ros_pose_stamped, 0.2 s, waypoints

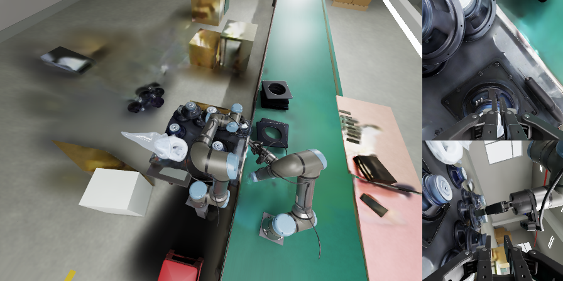R 475 52 249, 44 90 0, 22 -11 97, 24. L 524 216 201, 0 0 -100, -60 -80 0, 7. Camera -263 91 1304, 51 19 -84, 37 -93 1
right_pose: {position: {x: 0.4752, y: 0.0521, z: 0.2490}, orientation: {x: 0.242, y: 0.665, z: 0.703, w: 0.073}}
right_gripper: {position: 0.0235}
left_pose: {position: {x: 0.5239, y: 0.2157, z: 0.2011}, orientation: {x: 0.949, y: -0.317, z: 0.000, w: 0.000}}
left_gripper: {position: 0.0074}

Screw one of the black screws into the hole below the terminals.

right_pose: {position: {x: 0.4757, y: 0.0523, z: 0.2489}, orientation: {x: 0.241, y: 0.664, z: 0.704, w: 0.074}}
right_gripper: {position: 0.0240}
left_pose: {position: {x: 0.4821, y: 0.1301, z: 0.2384}, orientation: {x: 0.941, y: -0.338, z: 0.000, w: 0.000}}
left_gripper: {position: 0.0000}
